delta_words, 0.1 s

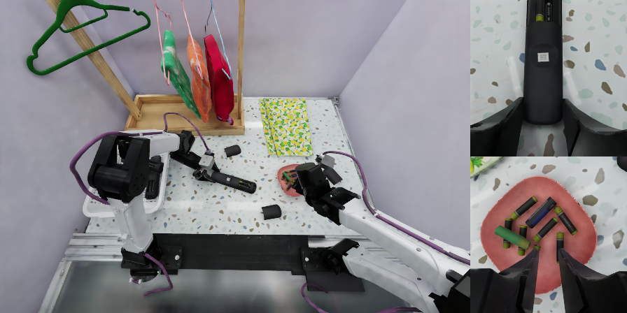R 265 646 231, 24 71 66, 90 10 -43, 22. L -80 683 274, 85 44 -28, -30 -2 -95, 46. Camera 703, 0 88 47, 100 0 0

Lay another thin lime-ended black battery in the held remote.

R right 2 down 5 near 3 tipnear 1 close 1 L tipaway 0 close 46
